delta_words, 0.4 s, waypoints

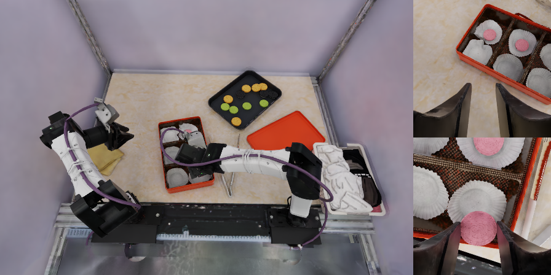R -15 837 315, -18 87 45, 93 -1 38, 43. L -264 680 390, 70 39 60, 65 1 -76, 29. Camera 932, 1 88 48, 100 -1 0

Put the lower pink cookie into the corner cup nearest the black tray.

R left 4 down 42 away 5 tipnear 1 close 10 L right 0 tipaway 0 open 1
